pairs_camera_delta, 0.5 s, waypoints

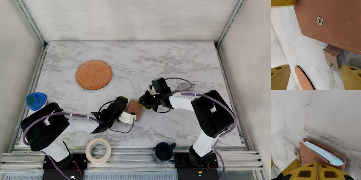R 23 72 1016, -68 20 71, 68 55 50, 0. L -68 82 1001, 29 -31 91, -31 87 39, 62. Camera 944, 1 -51 -86

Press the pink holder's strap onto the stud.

R: position x=+4 y=+7 z=+6 rotation rx=-0.5 ry=+0.7 rz=-0.7 | L: position x=+5 y=-2 z=+2 rotation rx=+0.1 ry=+0.5 rz=-0.4 grip=-1
